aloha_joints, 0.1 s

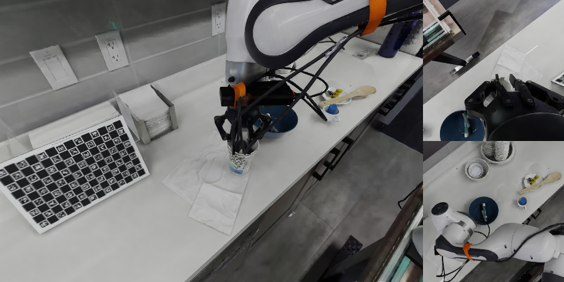R joints 13 18 14 -104 15 111 58, 494 318 149, -29 21 -93, 59 81 -1, 35. Camera 268 600 567, 52 -42 -74, -63 -78 0
[0.224, 0.308, 0.246, -1.821, 0.257, 1.937, 1.004, 0.40]

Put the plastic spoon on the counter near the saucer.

[0.224, 0.293, 0.245, -1.846, 0.248, 1.959, 0.987, 0.00]
